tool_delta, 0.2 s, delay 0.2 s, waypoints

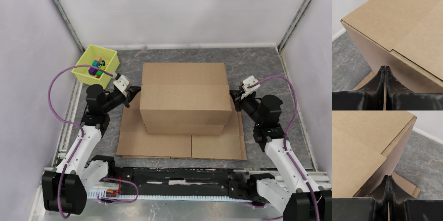R 227 745 477, -47 13 87, 86 -14 49, 0. L -145 744 500, 74 12 66, 65 15 -75, 0. Camera 977, -4 88 47, 100 4 0

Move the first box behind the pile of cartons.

R512466502517504501500 L509533503482504499500
